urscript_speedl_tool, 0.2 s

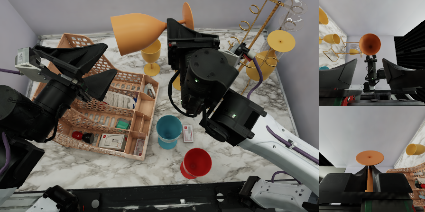R 32 346 344, 0 0 100, 4 100 0, 11. L -119 352 256, 47 -4 88, -1 -100 -4, 87. Camera 797, -1 92 40, 100 1 0

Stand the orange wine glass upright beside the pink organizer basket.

speedl(in_tool([-0.004, 0.004, 0.000, -0.01, 0.00, 0.02]), a=5) # right
rq_move(255) # right
speedl(in_tool([-0.002, -0.004, 0.009, 0.00, 0.00, 0.00]), a=5) # left
rq_move(0) # left
